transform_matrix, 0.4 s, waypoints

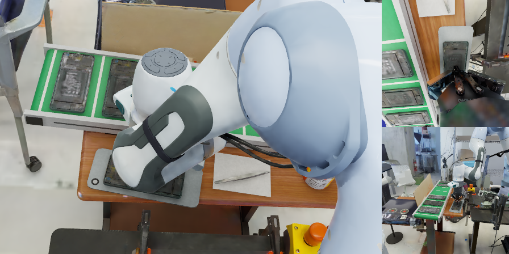R 461 117 27, -1 0 -100, -97 22 1, 0. Camera 1 200 893, 54 -18 -82, -9 -98 15
matrix: -0.222 -0.975 -0.008 0.461 -0.975 0.222 0.001 0.117 0.001 0.008 -1.000 0.027; gripper: 0.000

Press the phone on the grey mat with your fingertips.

matrix: -0.223 -0.975 -0.004 0.451 -0.975 0.223 0.002 0.115 -0.001 0.004 -1.000 0.013
